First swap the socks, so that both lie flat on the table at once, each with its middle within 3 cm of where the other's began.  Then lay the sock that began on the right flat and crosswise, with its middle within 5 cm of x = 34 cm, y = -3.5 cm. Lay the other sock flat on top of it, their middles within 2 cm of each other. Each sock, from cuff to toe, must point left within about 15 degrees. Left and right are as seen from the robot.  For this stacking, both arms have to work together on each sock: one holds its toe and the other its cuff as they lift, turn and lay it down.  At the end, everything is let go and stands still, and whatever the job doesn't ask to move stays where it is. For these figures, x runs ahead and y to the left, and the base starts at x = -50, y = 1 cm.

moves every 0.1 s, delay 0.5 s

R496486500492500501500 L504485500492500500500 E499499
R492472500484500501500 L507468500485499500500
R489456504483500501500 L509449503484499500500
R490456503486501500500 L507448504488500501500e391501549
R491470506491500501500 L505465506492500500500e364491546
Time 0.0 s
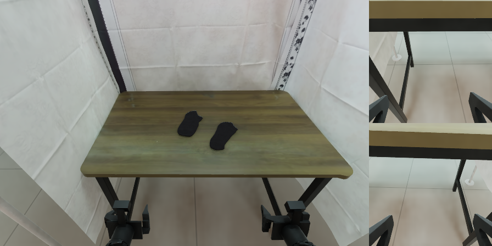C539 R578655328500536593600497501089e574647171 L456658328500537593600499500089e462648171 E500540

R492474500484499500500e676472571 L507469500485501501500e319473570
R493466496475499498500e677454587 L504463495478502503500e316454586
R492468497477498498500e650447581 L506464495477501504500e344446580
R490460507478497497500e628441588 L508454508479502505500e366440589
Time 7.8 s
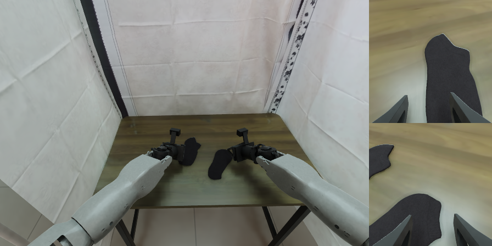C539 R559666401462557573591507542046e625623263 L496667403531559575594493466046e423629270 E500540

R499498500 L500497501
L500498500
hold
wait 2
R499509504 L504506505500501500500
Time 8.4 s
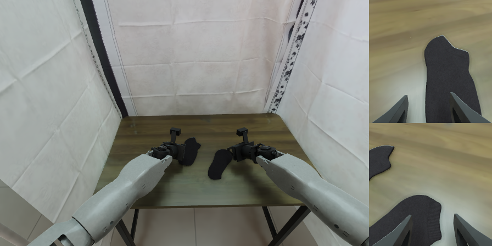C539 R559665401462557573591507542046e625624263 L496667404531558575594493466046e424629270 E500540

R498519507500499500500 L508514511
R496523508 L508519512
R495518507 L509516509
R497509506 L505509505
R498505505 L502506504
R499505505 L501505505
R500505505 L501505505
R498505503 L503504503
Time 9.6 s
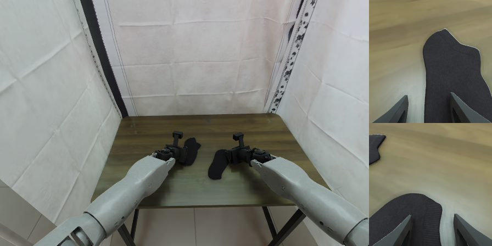C539 R558676405461557573590507543046e619625266 L499677409532558575594493466046e430629273 E500540

R502500499500500500492 L499499500500500500492
R502500499500500499492 L499499500500500500492
R501499500500500500492 L499499500500500500492
R500491500 L499492500
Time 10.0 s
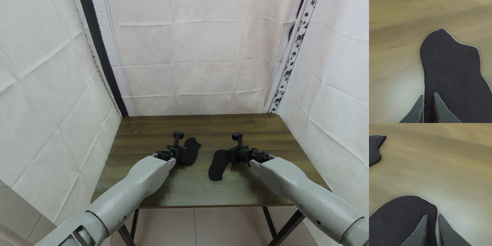C539 R557677406461556573590507543011e618625267 L500677409533558575593493465010e431629274 E500540

R501484500 L499485499
R501487500 L500486500
R501492500 L501490501
R502496501 L497495501
R503497501 L496497501
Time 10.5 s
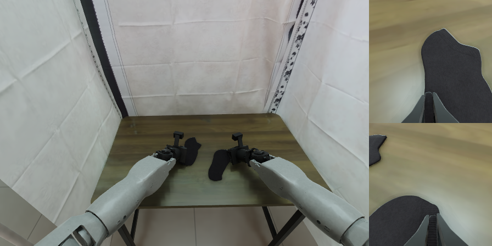C539 R557677406460556573590507543009e618625267 L500677409533558575593493465009e431629274 E500540

R502497501 L496497501
R502497501 L497497501
R502498501 L498497501
R501498500 L499498500
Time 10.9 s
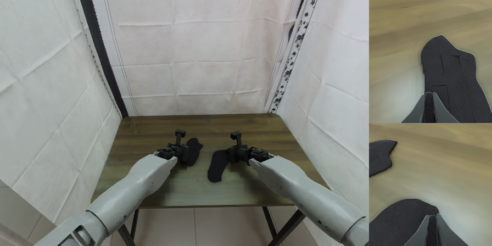C539 R555674405459556572589508545009e619625267 L502674409534557575593493463009e430629274 E500540

R500498500 L499498500
R501498500 L499498500
R501498500
L500498500
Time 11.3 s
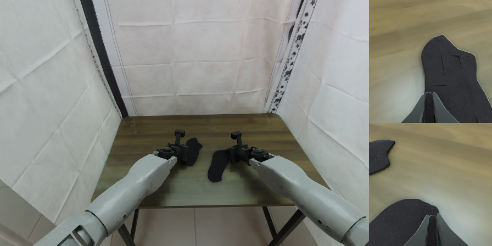C539 R555674405459556572589508544009e619625267 L501674409534557575593493464009e430629274 E500540

hold
hold
R499498500
hold
hold
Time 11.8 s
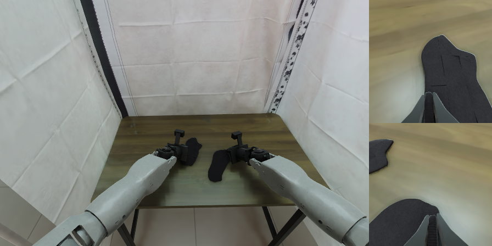C539 R555674405460556572589508544009e619625267 L501674409533557575593493464009e430629274 E500540

hold
hold
hold
hold
R498498486500505500492 L510498496500502500492
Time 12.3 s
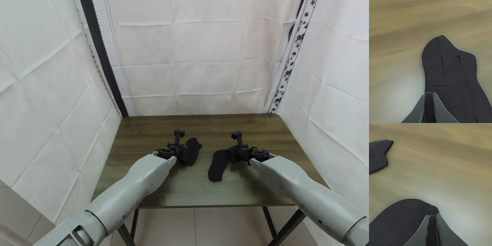C539 R556674405460556572589508544009e619625267 L501674409533558575593493464009e430629274 E500540

R497498471499511500492 L520498492500504500492
R491502459499511500492 L526499490500505500492
R491510454498510500492 L529499488500506500492
R490508455498511501492 L529498488500506500492
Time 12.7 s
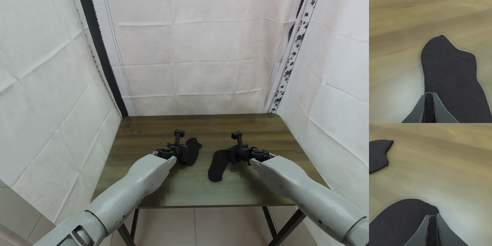C539 R556674405460556572589508544009e619625266 L501674409533558575593493464009e430629274 E500540

R491505458499511501492e494521463 L531497488500507500492
R491501461500511500492e490521465 L532496488500507500492
R490502460499511500492 L531496489500506500492
R484503459499510501492 L529495490501506500492
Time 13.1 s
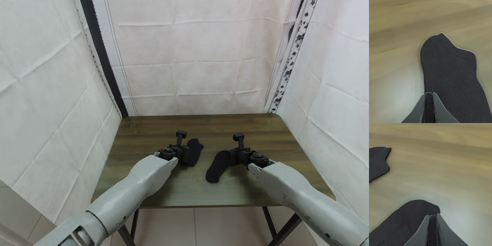C539 R555672395473556579596507528009e620631257 L505675406535558573592493461009e430629274 E500540

R486502459499510502492 L530496489501506500492
R488502459500511502492 L530496489501506500492e512503499
R490500461500511501492e476519463 L530496489500506499492e513503499
R489500464500510501492e470519462 L531496488500506499492
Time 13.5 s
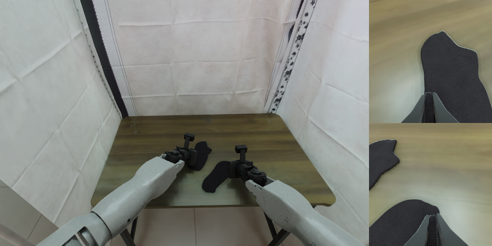C539 R556672381489556582599506509009e619638243 L515675402541559570589493454009e432629274 E500540

R486502466499509502492 L527498489500506499492
R486503470499507502492 L521499491500505500492
R492500478500506501492e471511471 L517498493500504500492
R495498484500505501492e467511471 L514497494
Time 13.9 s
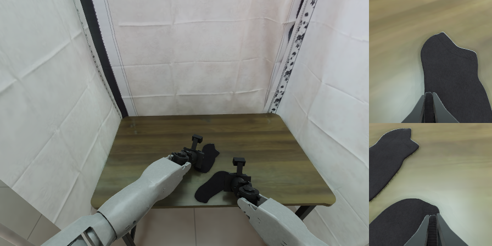C539 R553673366502556583600506493009e613644232 L524673399545558568585494448009e435630275 E500540

R494500488500503501492 L511498496
R489503491 L512498496501502500492
R496499498e478504487 L513498495501503500492
R503496502e474505486 L513498494
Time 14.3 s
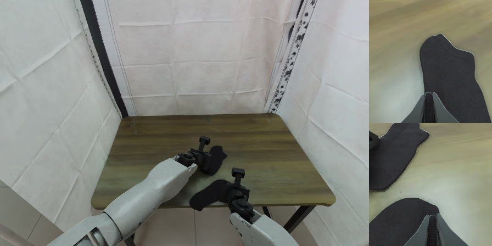C539 R550674355511557582598506482009e604650221 L531674395549558564582493443009e438631275 E500540

R499498499 L512497496500503500492
R487502495499498502492 L510496497
R502498500e478503488 L511496497
R509495503e473503487 L511496497501502500492
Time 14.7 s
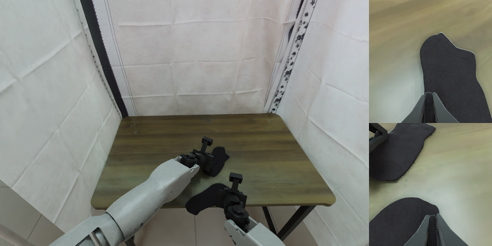C539 R548674352512557581598507480009e596653215 L533675394550559564581493442009e438631275 E500540

R501498500 L510497497
R490502496498498501492 L508497498
Re489500495 L505497499
R507497503e490500495 L504497499500501500538
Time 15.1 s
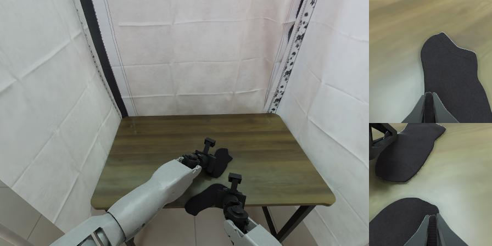C539 R549674352512557581598507480009e591654212 L536675393552559562580493440009e439631275 E500540

R503497501 L504497498500501500538
R498499499 L503497499500500500531
L501498500500500500510
hold
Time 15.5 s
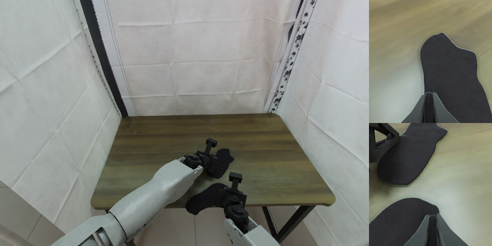C539 R547674352512557581598508480009e586655210 L537675392552558562579493440009e440631275 E500540

R501498500
hold
hold
hold
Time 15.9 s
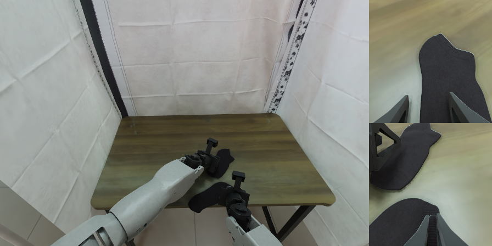C539 R549674353513557581597507479009e585655210 L539674392553558562579493439045e440631276 E500540

R500498501
hold
hold
R500498500
R500498500
hold
hold
R500498500
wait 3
L491486499
L482475498500498500500
L478466499
Re483500492 L463478501500492500500
Re479500491 L459491498500488500500
R498500498 L461499494499488500500
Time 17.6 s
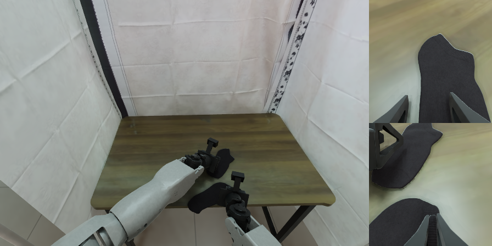C539 R549674352513557581598507479009e584655209 L539674391553559561578493438045e439631276 E500540

R484500498500501501492 L466507486498490500500
R481498502500505500492 L465504489498489500500
R478497503500506500492e449499497 L464499494499489499500e491509477
R468494511501503501492e446498503 L462500494499489499500e491508478
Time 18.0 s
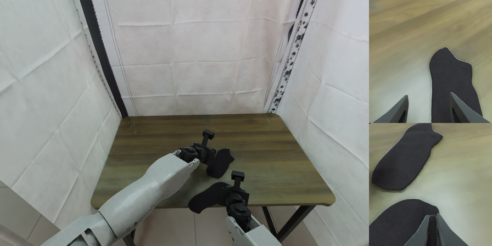C539 R551673353515556581597507478009e581655209 L527660395547556568584494447045e433631273 E500540

R463496514 L462500493500488499500
R467499515 L465502491499489500500
R472495522 L465503491499489500500
R487495517e484496515 L478500495499494500500e495502488
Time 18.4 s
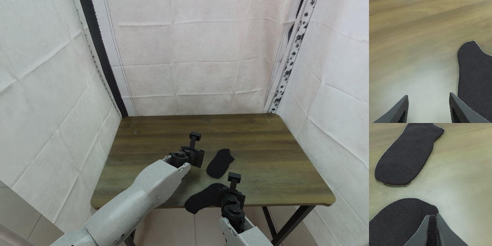C539 R545674353518557580596505474009e573656209 L514662391536558573591493460045e428634265 E500540

R487494520e482495518 L476499496499493499500
R483495521 L472498495500491499500
R485498529500499500492 L464497494500489499500
R485493535501497501492 L463502492499489500500
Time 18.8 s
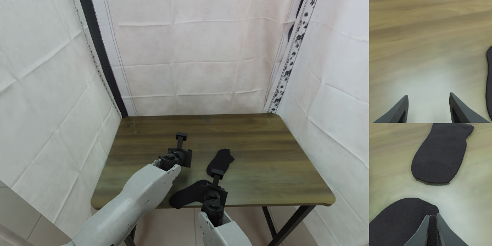C539 R529674357516558580596508475009e559655213 L500661390524558578597494475045e425637259 E500540

R491492537501496500492 L464502493499489500500
R498493538501494500492 L479500495500494499500
R501495539501491500492 L494500497
R506496537501491499492
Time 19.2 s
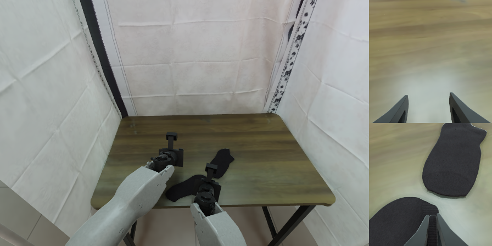C539 R526676364518558579596506474009e556654220 L491659389516557580599494484045e424638255 E500540

R509496538500491499492e524490537
R506496539500489499492e524488539
R508494539501490498492
R507494539501491499492
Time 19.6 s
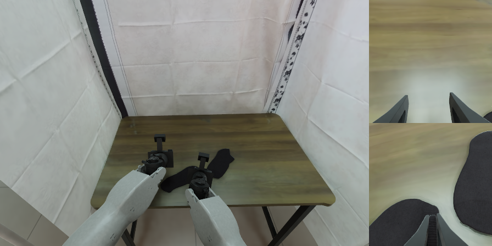C539 R519674377510557581598509482009e555652232 L479660388507558581600494496045e422640250 E500540

R504495539500490500492
R503495537500490499492
R501493538501490499492
R502494539501489500492
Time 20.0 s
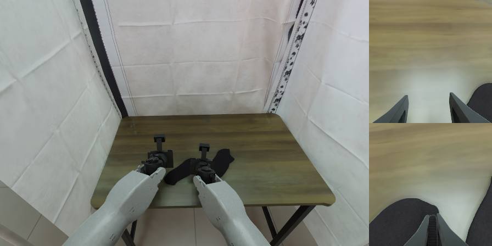C539 R521674391498557582600509496009e564649246 L479660388507558581600494496045e421640250 E500540

R503495537501490500492
R504493538501490499492
R501493539501489499492
R499492528500493499492
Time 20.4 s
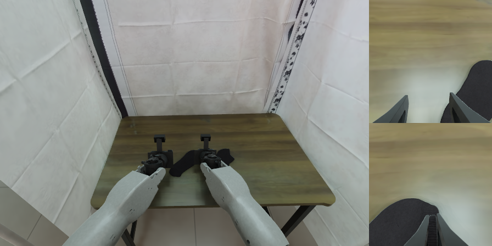C539 R522674405487557581599508510009e569643260 L480660387507558581600493496045e421640250 E500540

R500490519501497500492
R494495511500496500492
R494502504499496500492 L507498502
R494500501 L515499504
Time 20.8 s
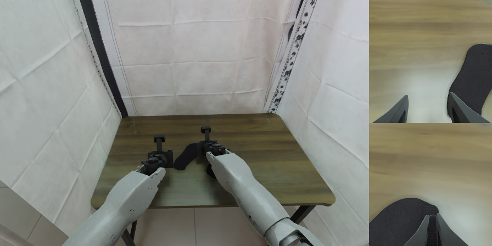C539 R523675418475557578597509524009e572635273 L480660387507558581600493496045e421640250 E500540

R493498499500499501538 L520498506
R493497498500499501538 L524498506
R495485490500492500531 L522494508
R498475484500487500511 L519493508
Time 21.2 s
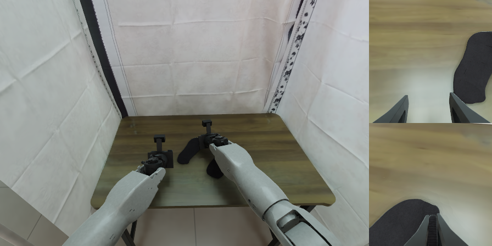C539 R525673426472557578595507529009e572629281 L480660387507558581600493496045e422640250 E500540

R502477489500491500500 L513495506
R513483493500494499500 L512496505
R507483491500493500500 L510497505
R502480490500492500500 L510497505
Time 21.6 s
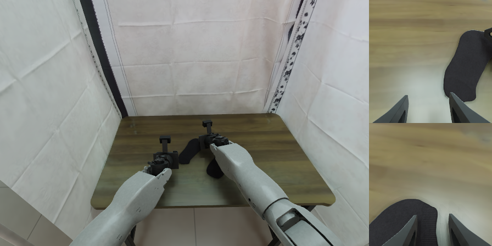C539 R524673426470557577595508531039e573628281 L486662388508559581600493495045e425641251 E500540

R502485492500494500500 L510495504
R500491494500496500500 L507495503
R499498499 L503500504
R496505501 L501503505
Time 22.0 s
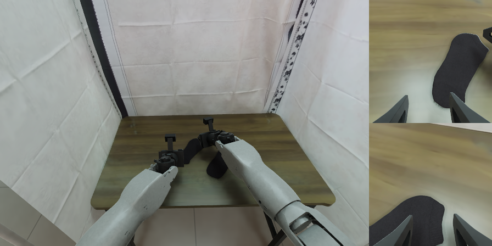C539 R525664421459556572589508544045e582629279 L491661389508558581600493495045e429641254 E500540

R494506501 L501505505
R495506502 L503504505e509501501
R493504502 L504503505e510501501
R493502503 L504504504
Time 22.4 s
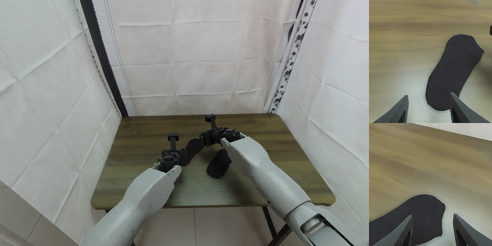C539 R526660419456556570587507549045e586629279 L493661390508558581600493495045e431641255 E500540

R494500502 L502502503
R495498501 L500499502
R495497500 L501497501
R495497499 L502497501
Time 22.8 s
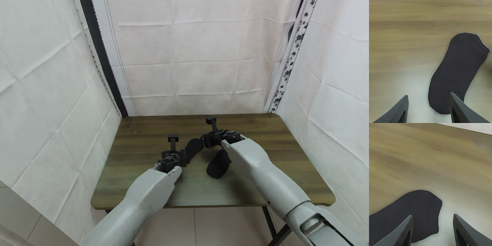C539 R527664420457557570587507548045e586629279 L493664392507558581600493496045e432641255 E500540

R495497499 L501497502
R495498499 L501497502
R497498500 L502497501
L502498500
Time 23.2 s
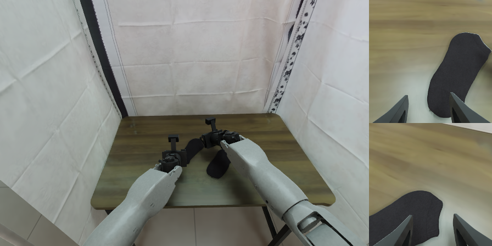C539 R527665420457557570587507548045e585628279 L493665392508558581600493496045e434642255 E500540

L501498500
hold
hold
hold
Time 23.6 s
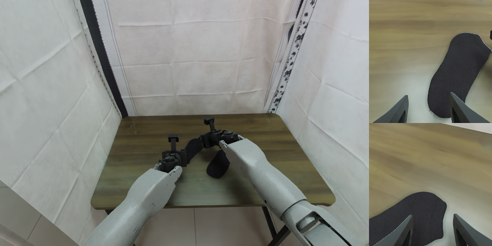C539 R525665420456557570587507549045e584628280 L493665393507558581600493496045e434642255 E500540

R501498500
hold
R500498500
R500498500
R500498500
hold
R502508504 L504509505
R504518509 L507520510500499501500
R503523510 L507524511
R497519509 L506518510
R492512506 L501511508
R492506505 L498507507
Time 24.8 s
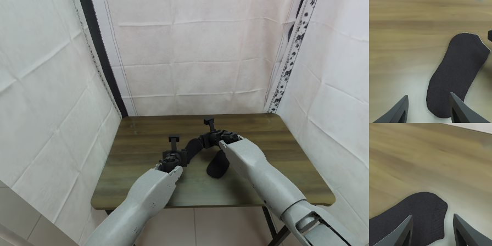C539 R525666420455556569587507550045e584628280 L494666393507558581600493496045e434642256 E500540

R495503504 L499504506
R497502504 L501503504
R498501502500500500460 L503500502500500499460
R498500500500500500460 L502498501500500499460
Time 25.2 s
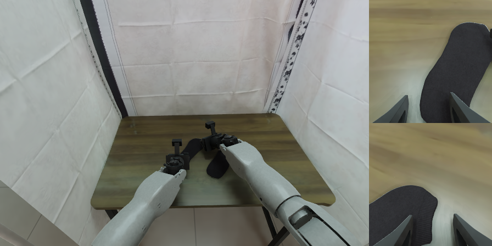C539 R527675423457557570587507548045e581626282 L496675396506558581600494496045e438642258 E500540

R499499500500500500469 L500499500500500500469
R499500499499500500489 L500501499499501500488
R500500499499500500492 L498500500499500500489
R500500499499500500492 L498499500499500500489
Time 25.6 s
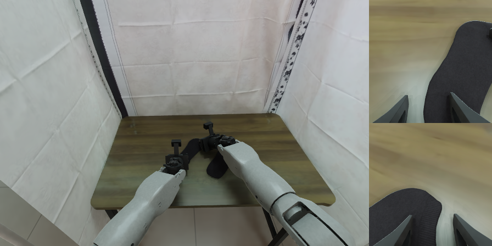C539 R525677425455556570587508549032e578625284 L495677398506558581600494497032e439642259 E500540

R500499500500500500492
R501491500 L498491499
R502484501 L497483498
R503469502 L497469498
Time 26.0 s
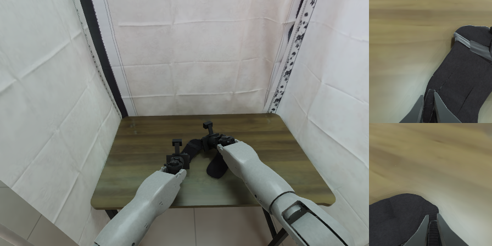C539 R525676425456556570587508549009e577625284 L496677398507557582600493496012e439641259 E500540

R504459503 L497457499e499499498
R506469504 L497468500e500499498
R505485504 L500485501
R503497501 L503498499
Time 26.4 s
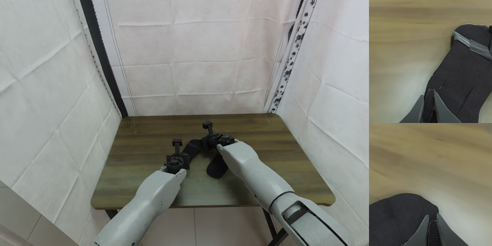C539 R523675425455557569586508550009e578625284 L496676397507559580600494496011e439641259 E500540

L501501498
hold
L500497500
R501498501 L500498500
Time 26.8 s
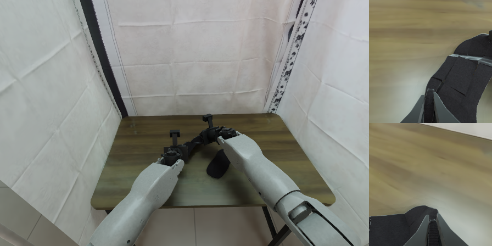C539 R523664426454556569586508550009e580625284 L495663398507558581600493496010e438641259 E500540

R501498501 L500498500
R500498501 L500498500
R500498500
R500498500
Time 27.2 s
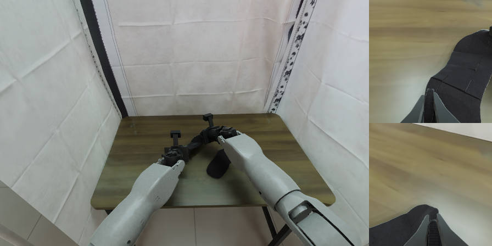C539 R524664426455556569586508550009e580624284 L495664398507558581600493496010e438641259 E500540

R500497500 L500498500
R500498500 L500498500
R511492499500508500492 L503492507500507500491
R521486498500515500492 L506485515500515500491
R521487493500517500492 L505484520500518501491
R519493491499517500492 L494477528502516501491
R516497490499517501492 L496481528502516501491
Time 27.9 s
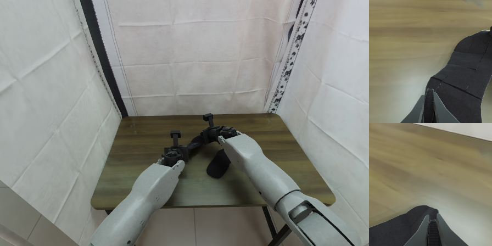C539 R524664426455556569586508550009e581625284 L495664398507558581600493496010e438641260 E500540

R513497490499517501492 L500488525501517502491
R509499489499517501492 L501492525501517502491
R508500489500517502492 L501493525501517501491
R507503489500517502492 L500493527502516501491
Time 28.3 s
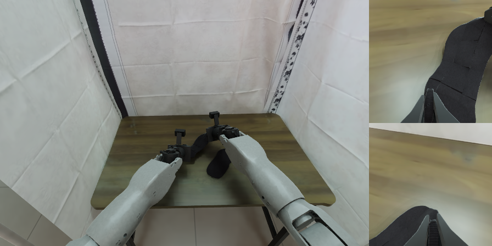C539 R534660426472556578595506530009e580629280 L501663401525559577596491475010e434637265 E500540

R506505488500517501492 L502492528502516501491
R505506489500517501492 L505496527501516501491
R504507489500517501492 L505498527501516501491
R506511489500518501492 L508502527502517500491
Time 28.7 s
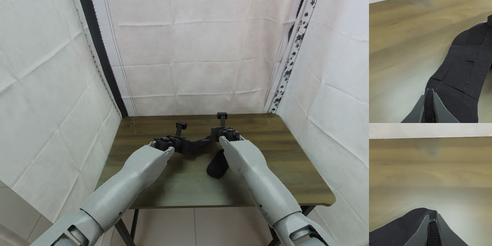C539 R545659422496557582600506500009e574635273 L505662409547559566585491448010e429625277 E500540

R503514489500518501492 L509504525502515500491
R498512492499510501492 L506501518501509500491
R492518496e496498499 L501507511
R493525499e502498501 L497517504
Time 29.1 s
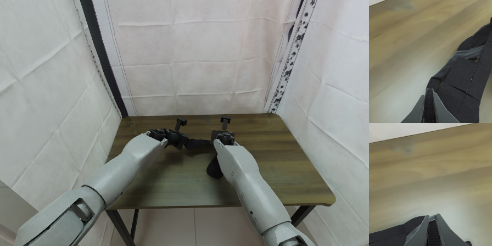C539 R548661419514557581597507479009e565637269 L506664415560559554571491430010e431617287 E500540

R497525499 L491523501
R495519498 L490521498
R495508499 L495509500
R496505499 L496501503
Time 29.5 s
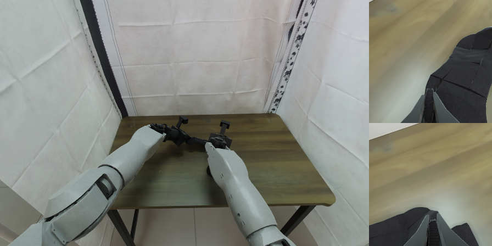C539 R548666416528557577592509461009e557637268 L509667422569558543558492419010e443609297 E500540

R497502498499499500538 L498497504501499501538
R498501498499499500538 L498495505501499501538
R498501499500500500531 L498494504501499500530
R498500499500500500511 L500494502500500500510
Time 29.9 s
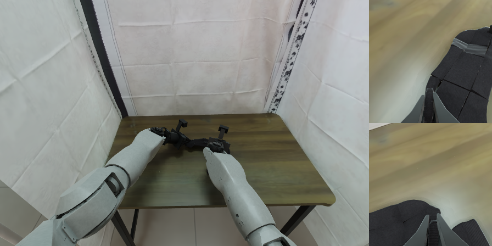C539 R548673416529556577591509460009e557637268 L508674422570557542557491418009e448609298 E500540

R498498500 L500496501
R499497500 L501497501
R499498500 L500496501
hold
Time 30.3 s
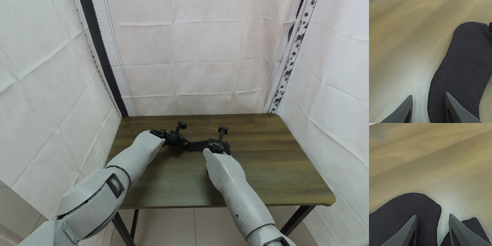C539 R548674416529557577591508460040e557637268 L506676422569558543557492419040e448610297 E500540

R507480492500499500500 L503487493
R507480492 L506481490500499500500
R512469488501499500500 L507469484
R511482492 L500478487
